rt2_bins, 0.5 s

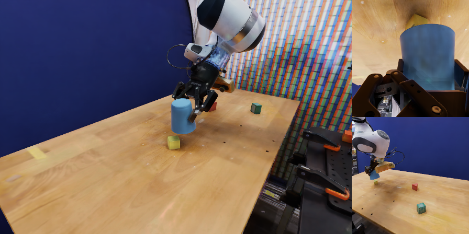R 530 185 104, 10 62 -78, -99 17 1, 69. Camera 242 600 330, 54 -73 -41, -79 -61 3

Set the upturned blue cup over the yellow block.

0 129 136 121 148 125 127 174
